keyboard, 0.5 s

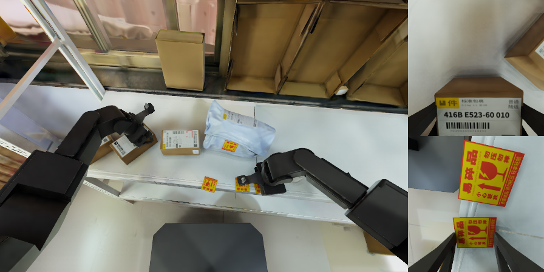R 209 638 169, 0 100 -1, -12 1 99, 47. L -227 609 355, 25 94 22, 67 0 -74, 71. Base. Camera 651, 0 87 50, 100 0 0

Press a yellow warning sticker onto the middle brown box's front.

R> a3 r2 s12 k3 e1 j1 x3 L> r2 s2 k1 x17
